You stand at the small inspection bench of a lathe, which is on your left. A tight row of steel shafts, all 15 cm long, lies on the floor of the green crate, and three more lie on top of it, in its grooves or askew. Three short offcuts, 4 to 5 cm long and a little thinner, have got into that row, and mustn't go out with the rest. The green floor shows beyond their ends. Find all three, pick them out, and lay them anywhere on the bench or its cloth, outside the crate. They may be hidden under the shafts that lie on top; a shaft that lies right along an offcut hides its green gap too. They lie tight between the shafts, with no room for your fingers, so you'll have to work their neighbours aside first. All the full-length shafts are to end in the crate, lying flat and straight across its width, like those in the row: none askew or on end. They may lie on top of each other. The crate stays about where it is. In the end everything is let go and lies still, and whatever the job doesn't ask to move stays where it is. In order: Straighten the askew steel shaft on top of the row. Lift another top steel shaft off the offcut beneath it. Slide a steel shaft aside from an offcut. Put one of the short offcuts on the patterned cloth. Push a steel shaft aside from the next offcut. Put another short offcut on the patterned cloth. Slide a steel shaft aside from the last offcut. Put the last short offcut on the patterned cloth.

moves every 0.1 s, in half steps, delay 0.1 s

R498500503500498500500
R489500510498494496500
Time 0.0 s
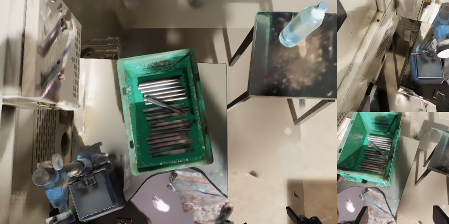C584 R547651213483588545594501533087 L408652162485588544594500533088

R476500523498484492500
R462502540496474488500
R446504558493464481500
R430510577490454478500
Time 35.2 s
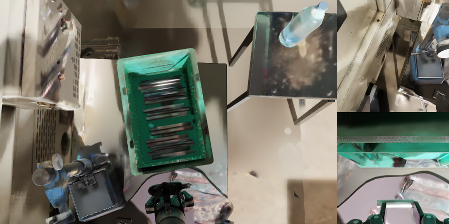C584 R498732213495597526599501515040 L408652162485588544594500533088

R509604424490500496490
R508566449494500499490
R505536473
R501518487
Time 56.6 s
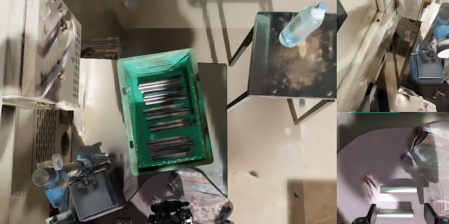C584 R498753195497598520599500515068 L408652162485588544594500533088

R497472501
R497478501
R497484501
R497490501
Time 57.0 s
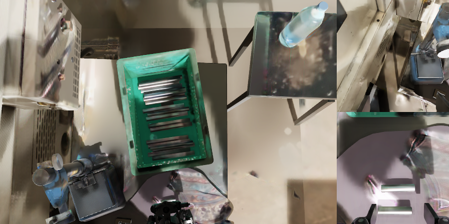C584 R498750195497598520599500515068 L408652162485588544594500533088

R497492501
R497494501
R497496501
hold
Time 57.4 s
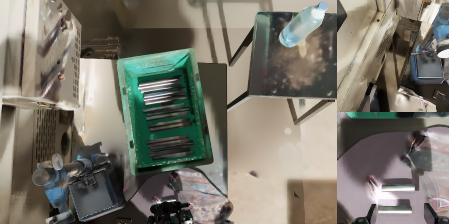C584 R498749195497598520599500515068 L408652162485588544594500533088

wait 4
R497484517502500501500
R488438558506500501500
R486370615511500505500
R495296668518500504500
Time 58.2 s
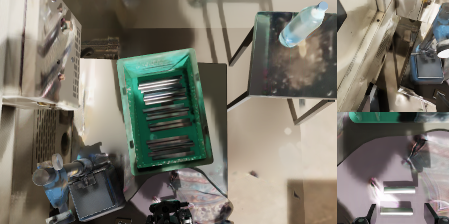C584 R497746197497598521599500515068 L408652162485588544594500533088

R502318646517500503500
R527280662520500503500
R529334617515500502500
R548320616516500500500
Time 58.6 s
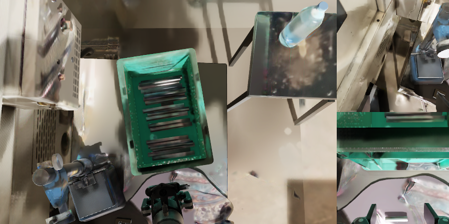C584 R496724215495596528599501515068 L408652162485588544594500533088

R549344596514500499500
R542382570510502499500
R529422544506502499500
R519458523
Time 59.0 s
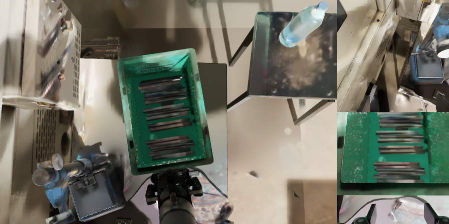C584 R501705227495594533599500515068 L408652162485588544594500533088

R512480512
R506490506
R504496505
hold
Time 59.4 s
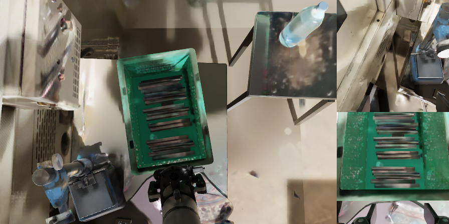C584 R503702229495594534599500514068 L408652162485588544594500533088

hold
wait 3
R494504506
R484514530
R468530567
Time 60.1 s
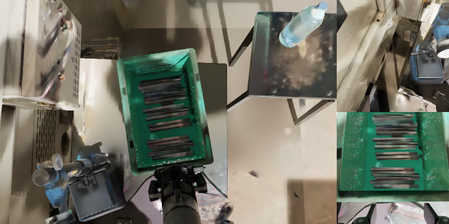C584 R503701230495594534599500514068 L408652162485588544594500533088

R454552613
R444582656
R446614692
R453646715
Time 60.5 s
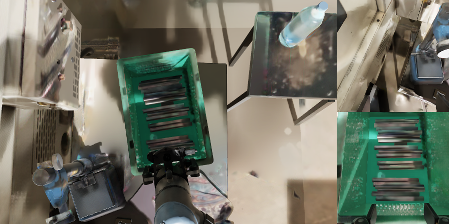C584 R498707242495594534599500514068 L408652162485588544594500533088

R468622671
R482640674
R496654671
R507666668
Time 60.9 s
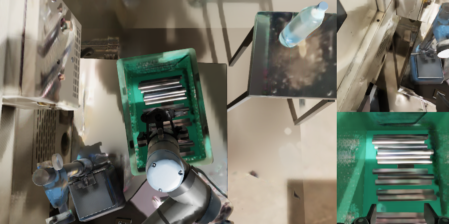C584 R494720262495594534599500514068 L408652162485588544594500533088

R516662653
R517632618
R515592579
R510554546
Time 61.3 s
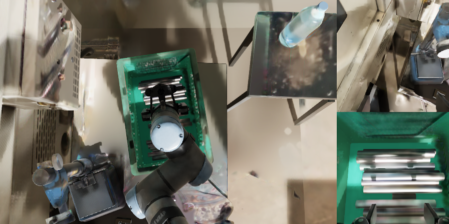C584 R495741283495594534599500514068 L408652162485588544594500533088

R504528524
R501514510
R500506504
hold
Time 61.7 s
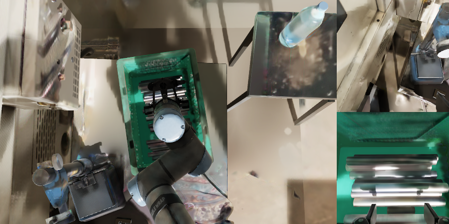C584 R496746287495594534599500514068 L408652162485588544594500533088

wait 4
R501510498
R504520498
R505530496
R508538495
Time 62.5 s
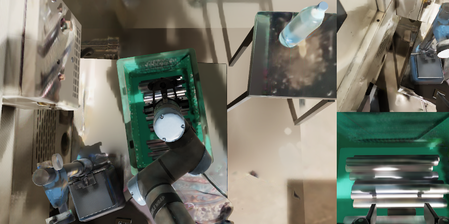C584 R495747287495594534599500514068 L408652162485588544594500533088

R508536495
R505530496
R505522496
R503514495
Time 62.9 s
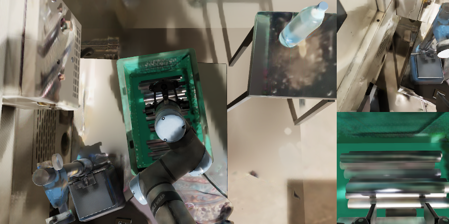C584 R496751287495594534599500514068 L408652162485588544594500533088

R503508488
R505504480
R505502473
R504498470
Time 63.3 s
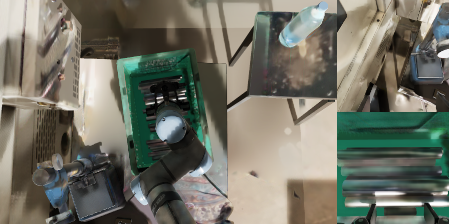C584 R496752286495594534599500514068 L408652162485588544594500533088

R504498474
R503498483
R502498489
R500502500
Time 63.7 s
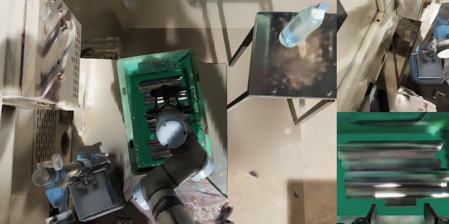C584 R497752283495594534599500514068 L408652162485588544594500533088

R499506506
R500506507
R500506507500500500460
R501504506500500500460
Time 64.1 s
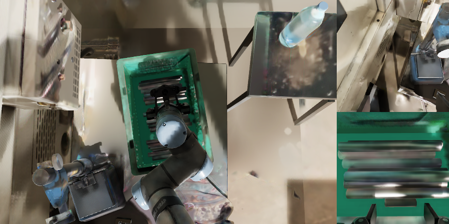C584 R497752283495594534599500514068 L408652162485588544594500533088

R501502503500500500460
hold
R499500502500500500460
R500496500500500500473
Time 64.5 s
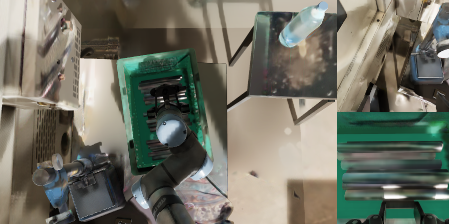C584 R497753284495594534599500514042 L408652162485588544594500533088

R500486500500500500481
R500478500500500500481
R498468499500500500481
R496462500
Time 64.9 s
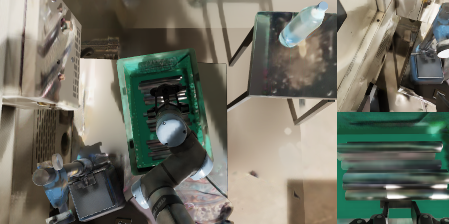C584 R497752284495594534599500514034 L408652162485588544594500533088

R496464500
R494468499
R494476499
R496484500
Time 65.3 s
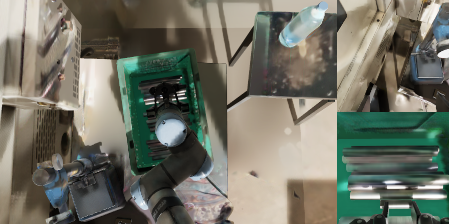C584 R497748284495594534599500514034 L408652162485588544594500533088

R498490499
R498492499
R498494499
R498496499
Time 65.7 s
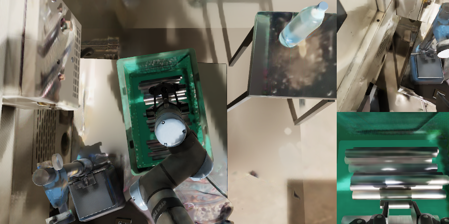C584 R496747284495594534599500514034 L408652162485588544594500533088

R498496499
hold
hold
hold
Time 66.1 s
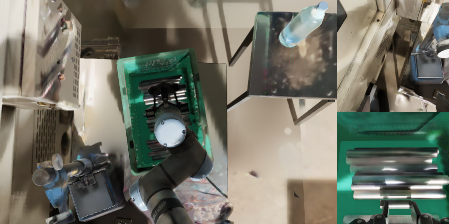C584 R496747284495594534599500514034 L408652162485588544594500533088

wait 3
R497488489
R487448459
R480394415
R475340361
R482302311
